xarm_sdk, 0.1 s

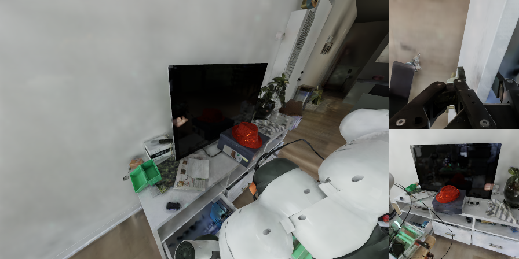R 472 -163 255, -19 -5 -98, 32 -95 -2, 35. Camera 579 -36 1157, -40 -75 -53, -89 45 4
arm.set_servo_cartesian([472.3, -162.5, 254.7, -179.0, 11.0, 19.1])
arm.set_gripper_position(346)

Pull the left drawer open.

arm.set_servo_cartesian([467.8, -123.4, 262.4, -173.7, 10.8, 22.3])
arm.set_gripper_position(340)
